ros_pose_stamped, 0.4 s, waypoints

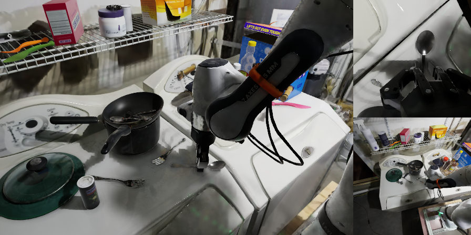R 366 141 17, 1 0 -100, -79 61 -1, 30. Camera -2 523 564, 65 -50 -57, -60 -80 2
pose: {position: {x: 0.3657, y: 0.1411, z: 0.0166}, orientation: {x: -0.440, y: 0.898, z: -0.002, w: 0.003}}
gripper: {position: 0.0297}

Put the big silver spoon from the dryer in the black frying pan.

pose: {position: {x: 0.3659, y: 0.1413, z: 0.0165}, orientation: {x: -0.440, y: 0.898, z: -0.002, w: 0.003}}
gripper: {position: 0.0000}
